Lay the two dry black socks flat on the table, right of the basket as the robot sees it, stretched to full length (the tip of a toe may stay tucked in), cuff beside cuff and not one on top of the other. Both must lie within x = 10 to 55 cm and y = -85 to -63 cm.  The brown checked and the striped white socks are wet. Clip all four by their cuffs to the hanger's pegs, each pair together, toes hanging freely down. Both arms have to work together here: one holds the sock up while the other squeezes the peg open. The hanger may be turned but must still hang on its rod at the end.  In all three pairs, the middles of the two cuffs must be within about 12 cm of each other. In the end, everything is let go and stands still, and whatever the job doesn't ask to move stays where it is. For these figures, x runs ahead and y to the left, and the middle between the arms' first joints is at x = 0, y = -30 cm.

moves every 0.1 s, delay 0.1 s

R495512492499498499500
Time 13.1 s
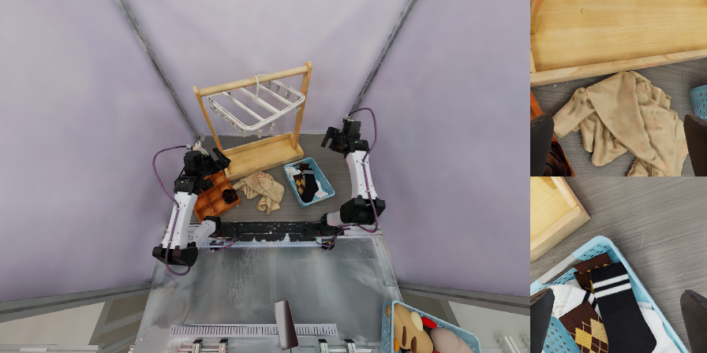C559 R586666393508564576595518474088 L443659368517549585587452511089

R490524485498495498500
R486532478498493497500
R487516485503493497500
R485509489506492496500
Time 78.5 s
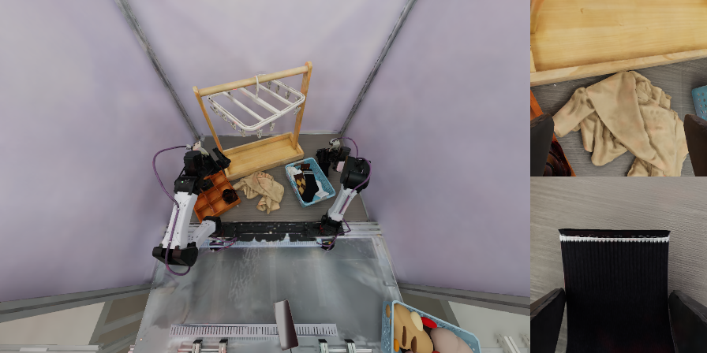C559 R597723426473534590596503527072 L443659368517550585587452511089

R502483502510499501500
R502491498506500501500
R502496496503500502500
R502499495
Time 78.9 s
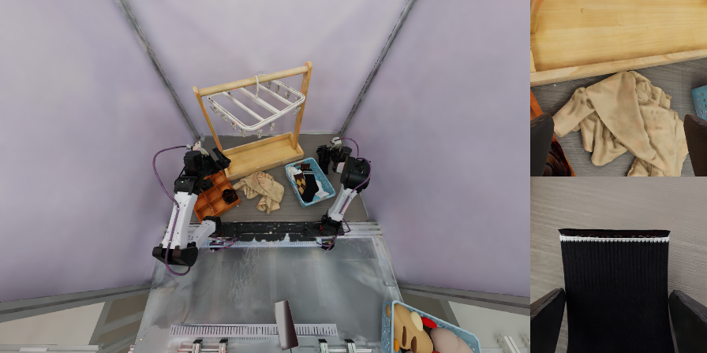C559 R597719428473527592596501528072 L443659368517550585587452511089

R502500495
R501499497
R500498499
R499498500
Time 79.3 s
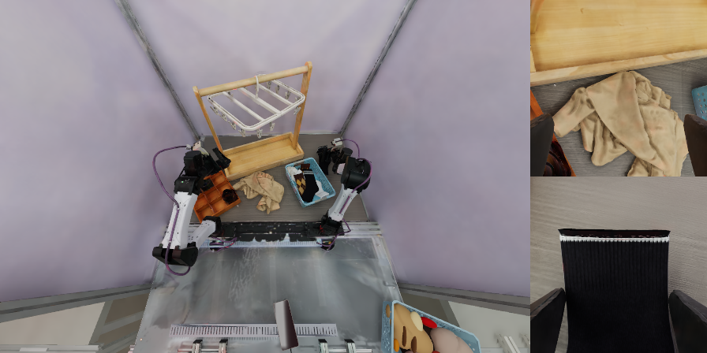C559 R597719426473525593596503528072 L443659368517550585587452511089

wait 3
R499504503
R499510506
R499515509
R500521512
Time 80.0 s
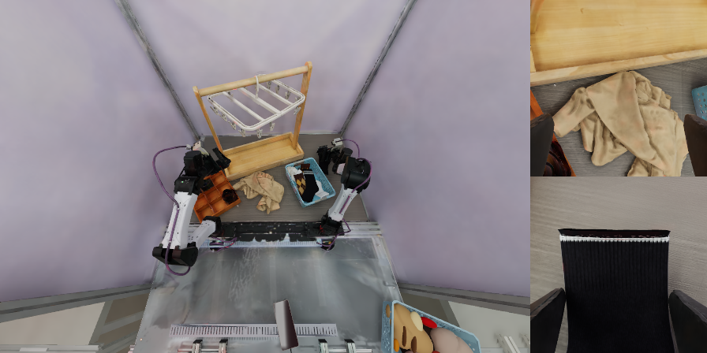C559 R597720427473525593596502528072 L443659368517550585587452511089

R500521514
R500515517
R500509516503500498500
R500506514503500498500
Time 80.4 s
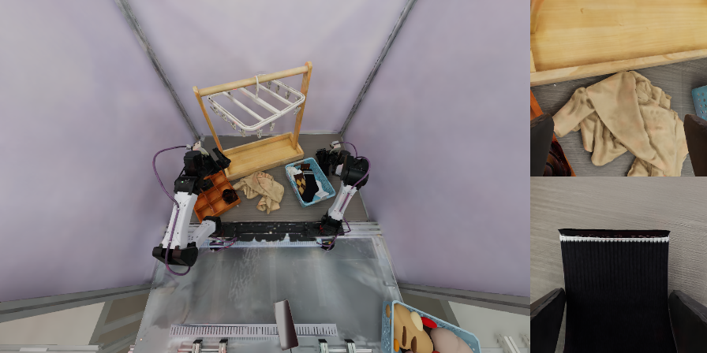C559 R598728428472527592596504528072 L443659368517550585587452511089

R500505509502500498500
R500505506
R500503501
R500504497501500498500
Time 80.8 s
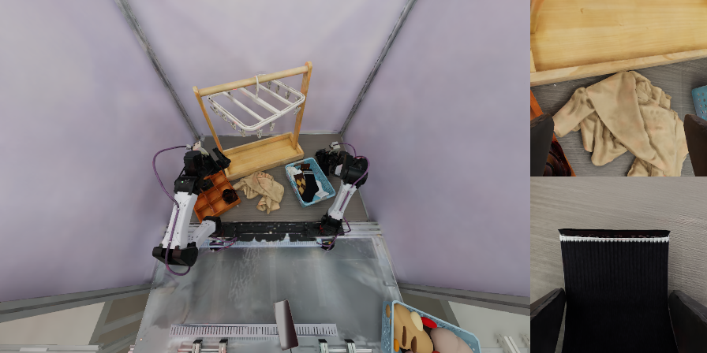C559 R598729428472526592596504528072 L443659368517550585587452511089

R500507493499501498500
R500509490
R501506492
R502506491
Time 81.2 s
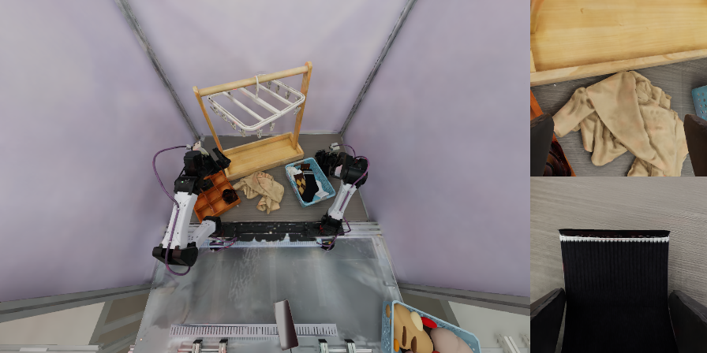C559 R597730427472526593596503528072 L443659368517550585587452511089

R502506490497500498500
R501507488496500498500
R501507490496500499500
R501507492496500499500
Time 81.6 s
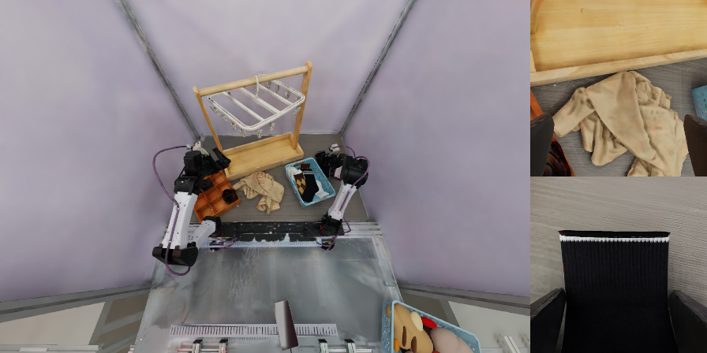C559 R597730425473525593596502528072 L443659368517550585587452511089

R501507494496500499500
R500507494496500500500
R500507495496500500500
R500506495496500500500
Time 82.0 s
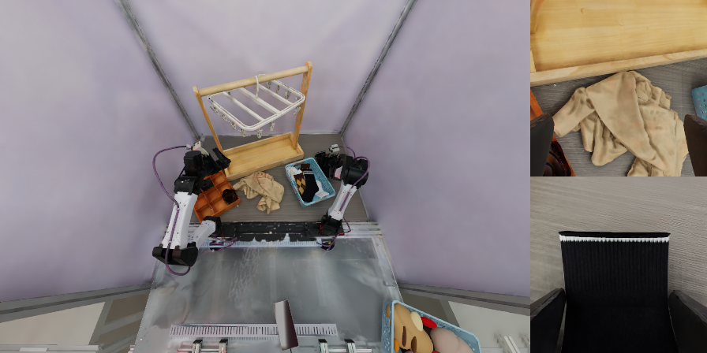C559 R597730424473525593596501528072 L443659368517550585587452511089

R500507495496500500500
R500506495496501500500
R500506496496501500500
R500506497497501500500
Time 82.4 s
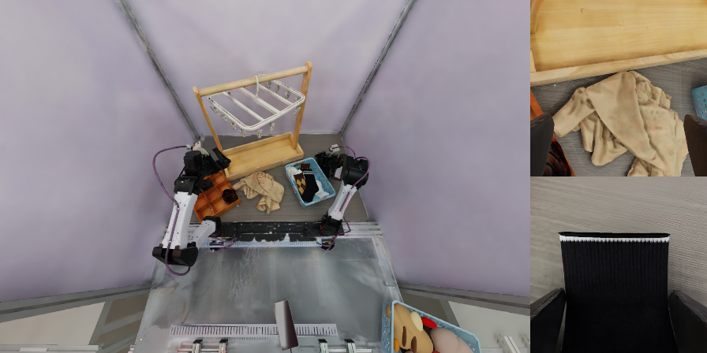C559 R597730424473527592596501528072 L443659368517550585587452511089

R500506498
R500506499
R500506499
R500506499
R500506499
R500505498
R500505498
R500505499
R500505499
R501505499
R501505499
R501505499
R500505499
R500504499
R500504499
R500504499
R500504499
R501504499
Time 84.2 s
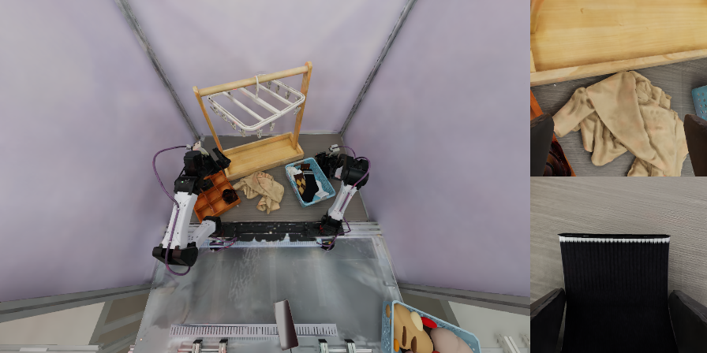C559 R598731423473528592596501528072 L443659368517550585587452511089

R500503499
R500503499
R500503499
R500503499
R500502499
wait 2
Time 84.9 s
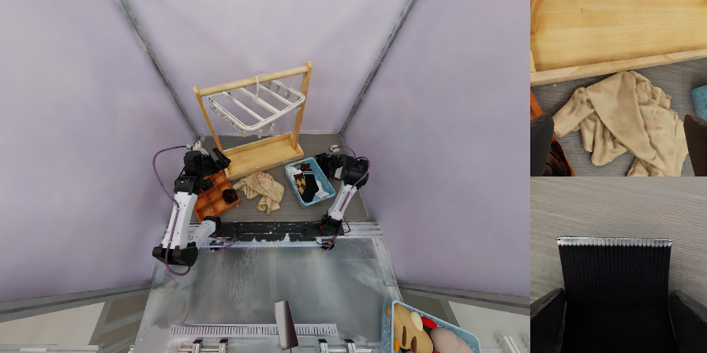C559 R598732423474529592596501527072 L443659368517550585587452511089

R499498500
R499497501
R499497501
R499497496500499500500
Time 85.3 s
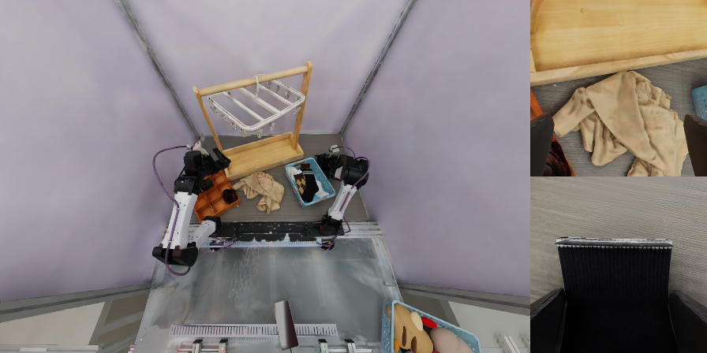C559 R598732423474529592596501527072 L443659368517550585587452511089

R499497492
R499497489496499499500
R499496487493499499500
R500496488490499498500
R500497488489499498500
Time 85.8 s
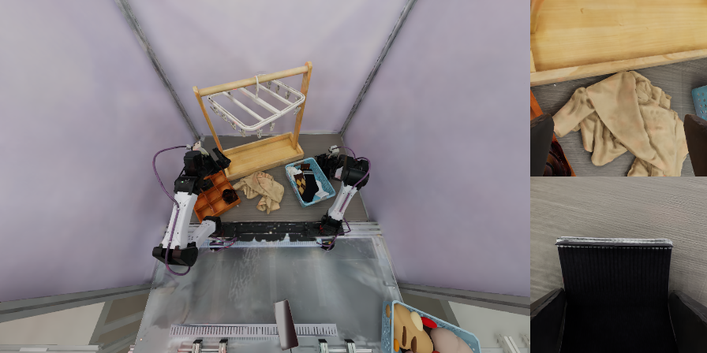C559 R598732420474533591596501528072 L443659368517550585587452511089

R501497489488500497500
R501497491487500497500
R501497492487500497500
R502497492486501497500
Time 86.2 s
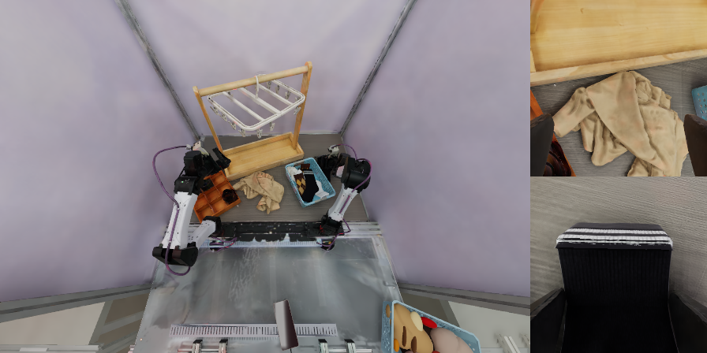C559 R598733418474542587596501528072 L443659368517550585587452511089

R501497492486501496500
R501498492486501496500
R500498491486500496500
R499498491486500496500
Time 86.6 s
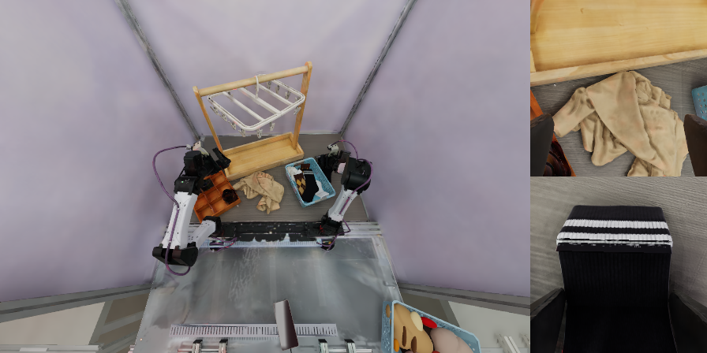C559 R599733416476555580596502527072 L443659368517550585587452511089

R499498490486500496500
R499499490486501496500
R499499489485501496500
R498499489485501496500
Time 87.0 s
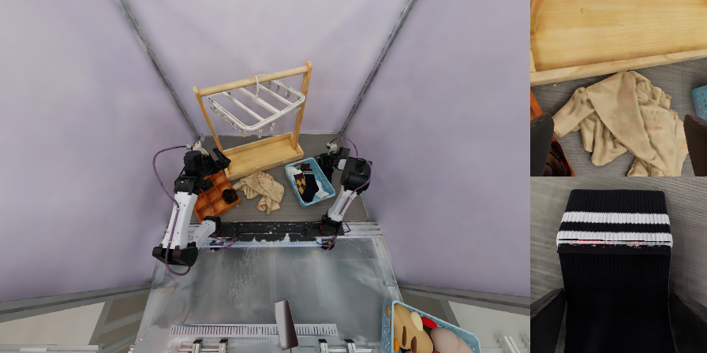C559 R599734414478564574596501527072 L443659368517550585587452511089

R498500489485500496500
R498500489486500496500
R498500491486500496500
R498500493487499496500
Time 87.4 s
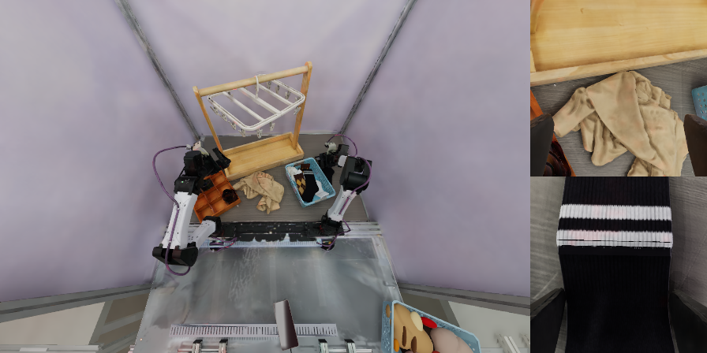C559 R600734410483576563597501525072 L443659368517550585587452511089

R497500495488499496500
R497500494488499497500
R496500494490499497500
R496500495491498498500
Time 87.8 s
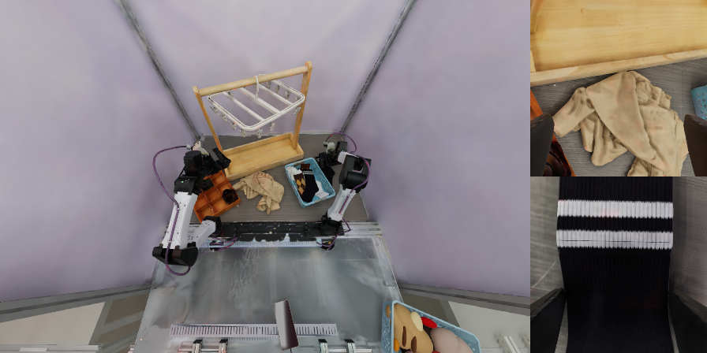C559 R600735409485583554597501525072 L443659368517550585587452511089

R496500495492498498500
R496500496493498498500
R496500497495499499500
R496500498496499499500
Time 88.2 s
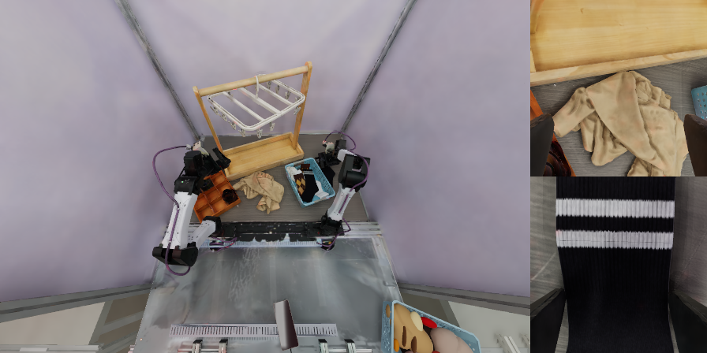C559 R600735407487587548597501525072 L443659368517550585587452511089

R496499500
R496499501
R496499501
R496499502
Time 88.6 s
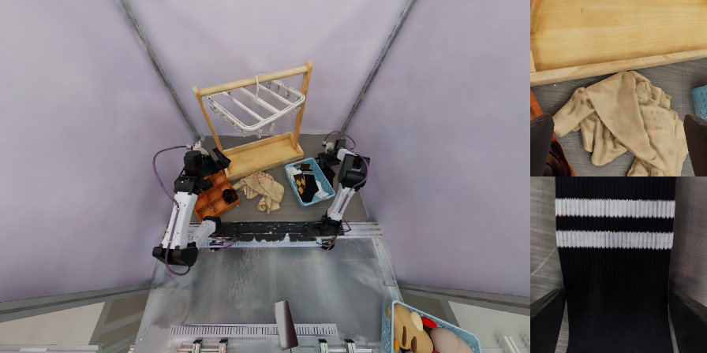C559 R600735407487588547597501525072 L443659368517550585587452511089

R496499502
R496499502
R496499503497498500500
R496500505494498499500
R496500506491498498500
R496500507490497497500
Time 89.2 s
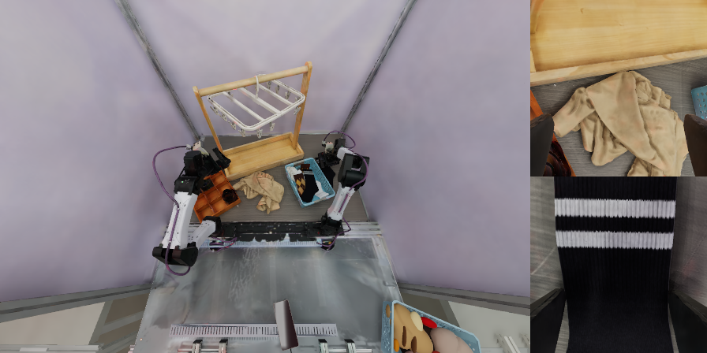C559 R600735407488590543597501525072 L443659368517550585587452511089

R497501506490497497500
R497501507490497497500
R497501508492497498500
R497500509493497498500
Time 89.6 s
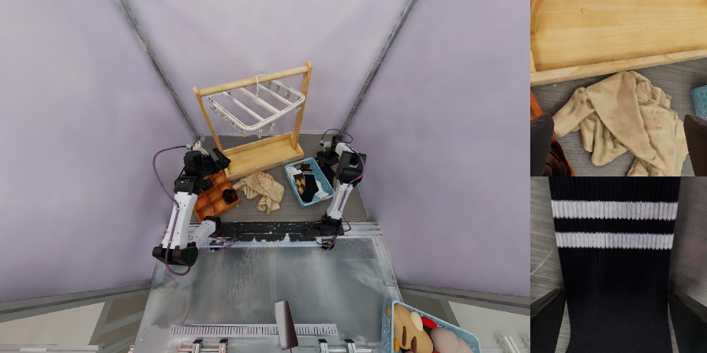C559 R600735406491595530597501526072 L443659368517550585587452511089

R497500509496497499500
R497500509499497499500
R497499509502497500500
R497499511504498500500
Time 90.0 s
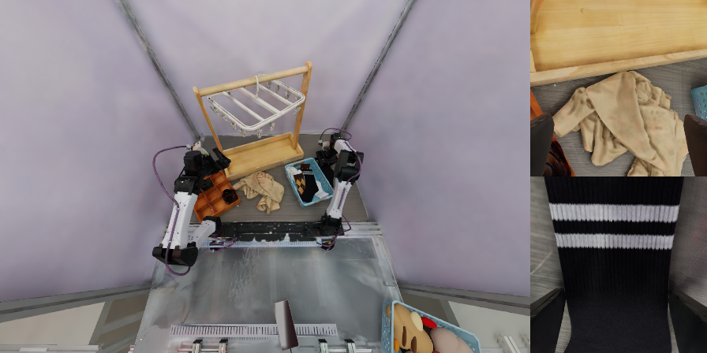C559 R600735406492597522596501527072 L443659368517550585587452511089

R497499511504498500500
R497499511504498500500
R497499511504498501500
R497499511504498501500
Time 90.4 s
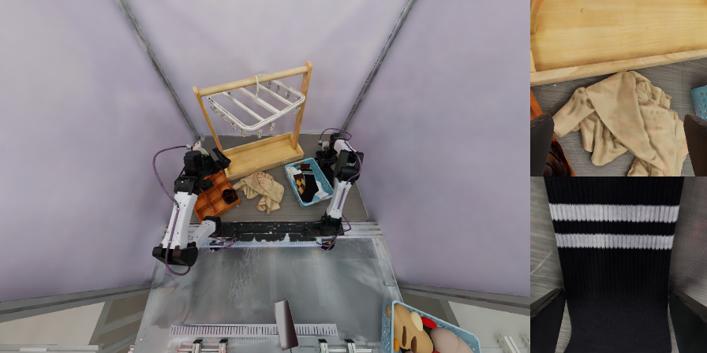C559 R600735406493597522596501527072 L443659368517550585587452511089

R497499511504498501500
R497499511504498501500
R499499506503499501500
R500498502501500500500
R500498501501500500514
R500498500500500500512
R500497501500500500513
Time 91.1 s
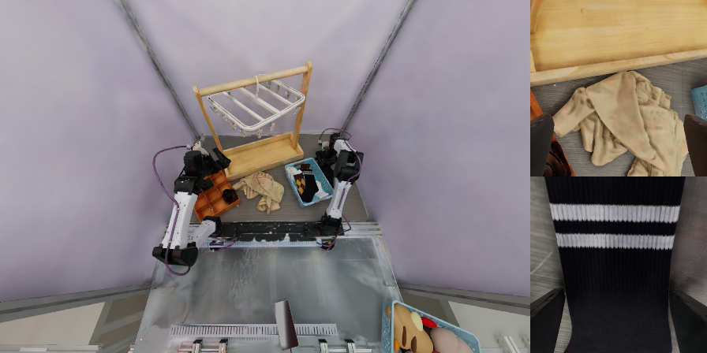C559 R599735406492597521596502529083 L443659368517550585587452511089

R502496503
R503482502
R503469502
R501452498507502502500
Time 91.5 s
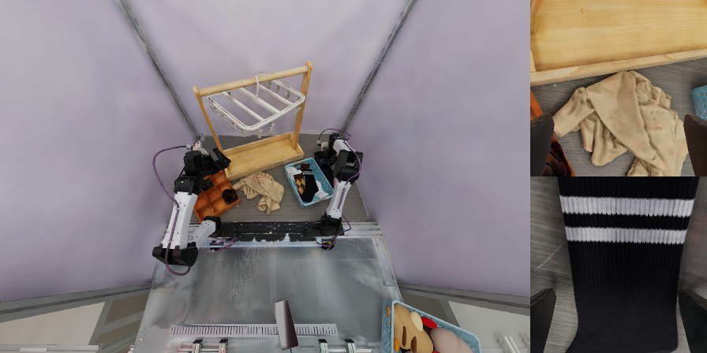C559 R599735402492598516596503529086 L443659368517550585587452511089

R500437501514504502500
R496425497524506504500
R491415493531509505500
R491430501529507505500
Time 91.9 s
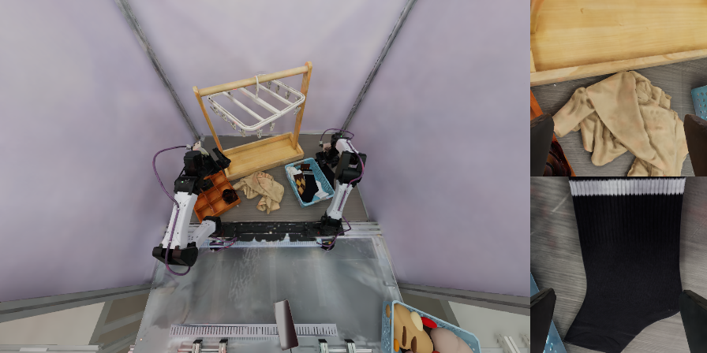C559 R598724393491598518597505525086 L443659368517550585587452511089

R487438506532508505500
R482448505534508506500
R474460493532508507500
R471458494534508507500
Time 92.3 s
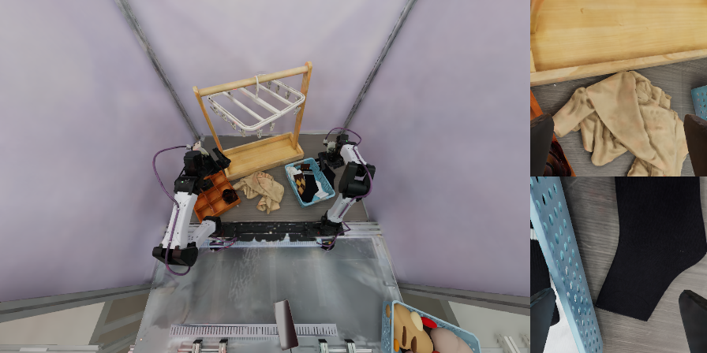C559 R593715383489594534598505517086 L443659368517550585587452511089

R471460503535507506500
R467465506534506506500
R465467505533506506500
R465467503533506506500
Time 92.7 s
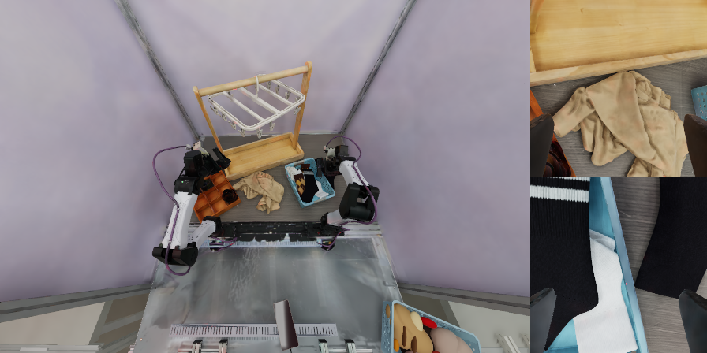C559 R584713373489586549599506511086 L443659368517550585587452511089

R476466512530505504500
R477468512530506504500
R476472510531508504500
R476476507528507504500
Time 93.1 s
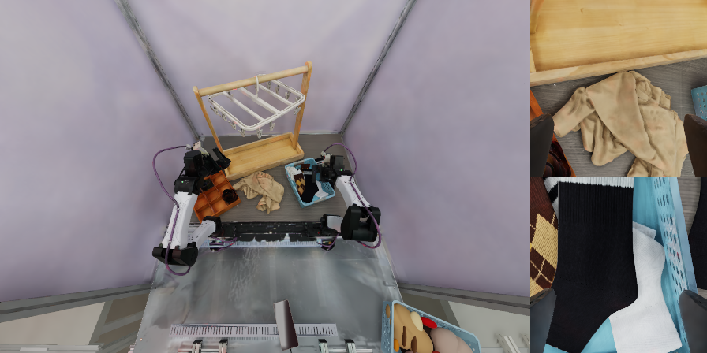C559 R576713367489579561599507508086 L443659368517550585587452511089

R481482515528506505500
R488487528527507505500
R493497533524506505500
R494495535523504504500
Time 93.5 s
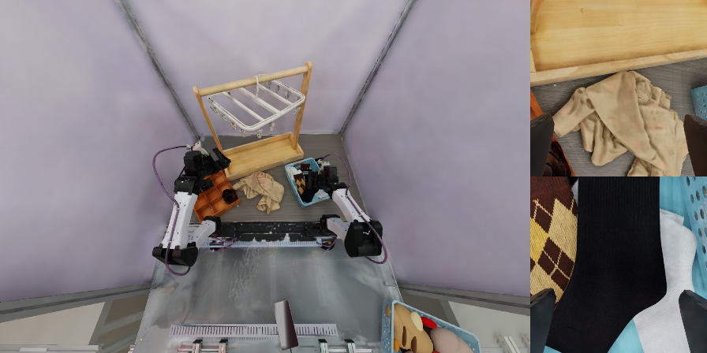C559 R571721362490574567600508505086 L443659368517550585587452511089

R496485540524503504500
R496479541524502504500
R495472538523502503500
R495471537522501503500
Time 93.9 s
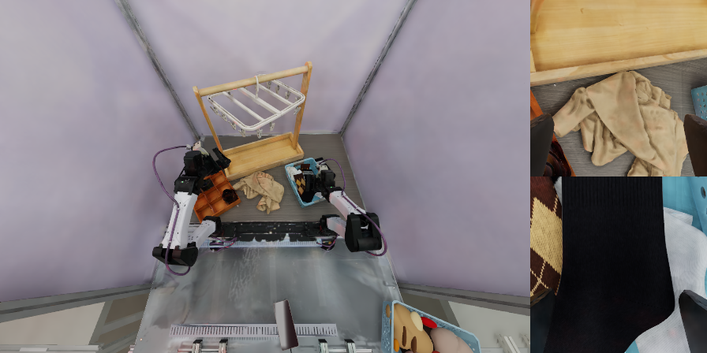C559 R571727364491572569600509503086 L443659368517550585587452511089

R496472534521501503500
R496475532519500503500
R496477530518500503500
R496476531518500503500
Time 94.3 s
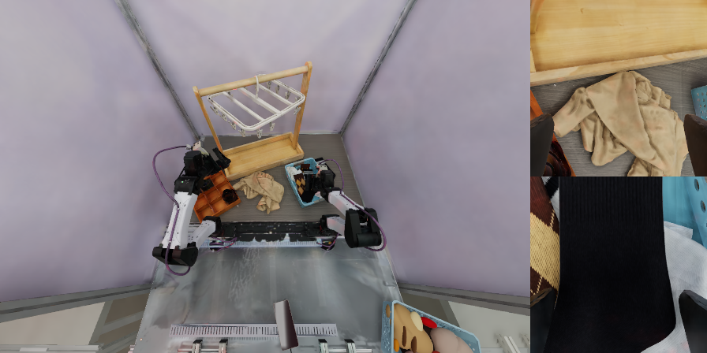C559 R571728367492570571600509502086 L443659368517550585587452511089

R497477530518500503500
R497476528517500502500
R498475525516500502500
R497476522514500502500
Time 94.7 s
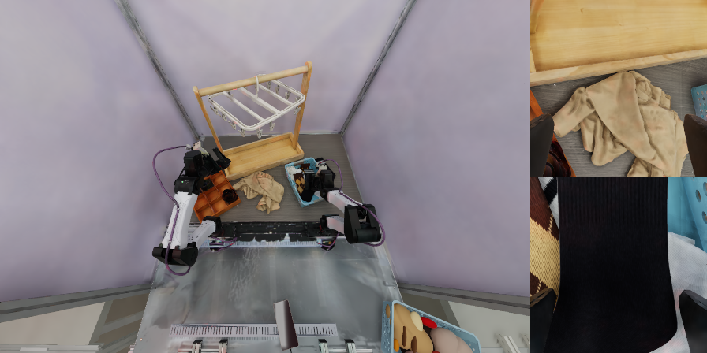C559 R571729369491567574599510503086 L443659368517550585587452511089

R498476521514500502500
R498476521514500502500
R498475521514500502500
R498474521514500502500
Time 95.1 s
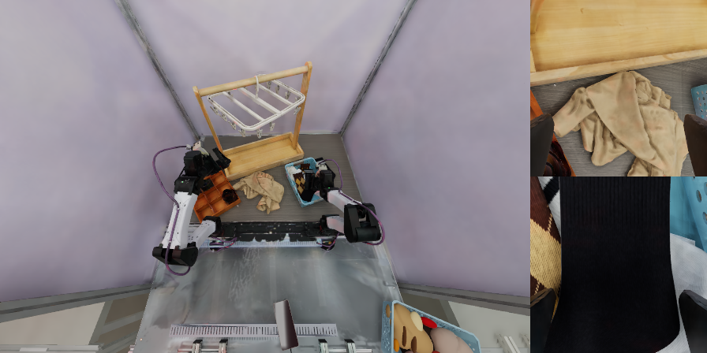C559 R571729370491567574599510503086 L443659368517550585587452511089

R497476519513500502500
R498478517511500502500
R498484513508500501500
R499490508505500501500
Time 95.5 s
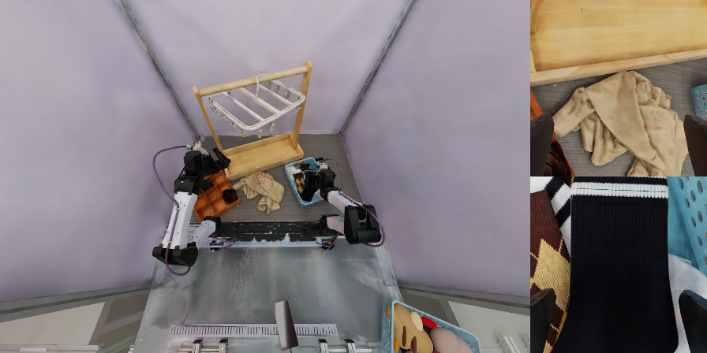C559 R570725373491560580599510503086 L443659368517550585587452511089

R499494505503500500500
R500496503
R500498502
hold
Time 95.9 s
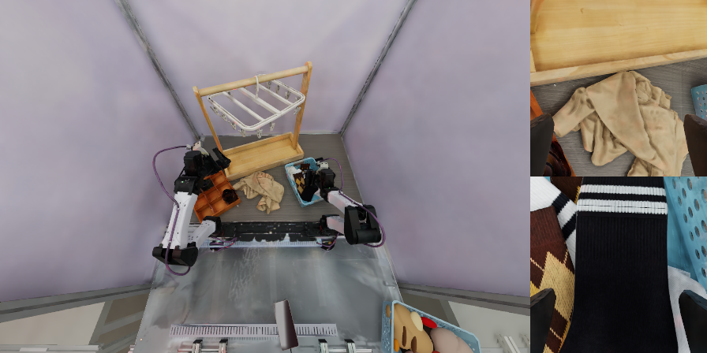C559 R570723375491558581599511503086 L443659368517550585587452511089

hold
R499500504502501500495
R499501507504502500495
R499502509505502499500
R499506508504503499500
